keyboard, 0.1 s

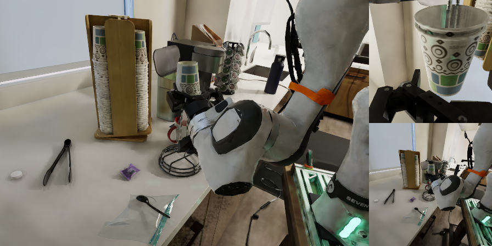R 33 202 606, -23 -23 94, -97 4 -23, 89. Camera 521, 4 48 88, 100 -9 0

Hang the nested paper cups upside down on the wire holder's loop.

> d1 s3
